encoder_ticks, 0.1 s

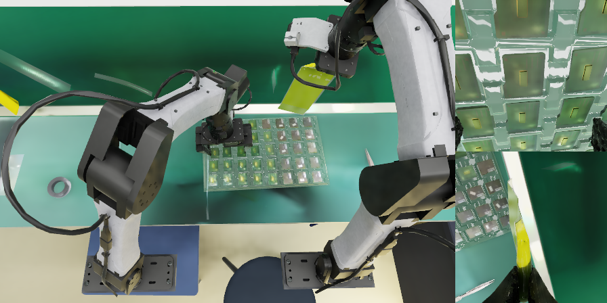R joints 5 110 123 -89 0 -71, 393 -196 255, 25 2 -97, 94 -25 23, 8. L joints -32 121 86 -58 12 -34, 302 1 26, -16 -15 -98, 4 -99 14, 94. Camera 25 11 722, 36 -1 -93, -2 -100 1
2101,3295,3443,1040,2053,1241,8,1684,3421,3031,1383,2185,1663,94

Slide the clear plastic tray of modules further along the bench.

2098,3278,3471,1016,2056,1181,0,1681,3429,3041,1404,2211,1661,94
